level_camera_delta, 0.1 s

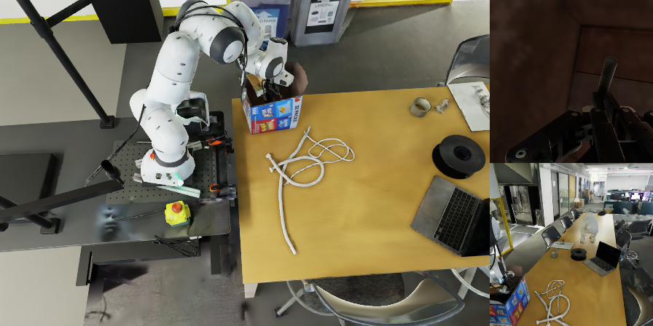R 101 1209 902, -8 96 -27, -32 23 92, 9. Camera 1319, 0 89 45, 100 1 0

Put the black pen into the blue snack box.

R504511496492501501491
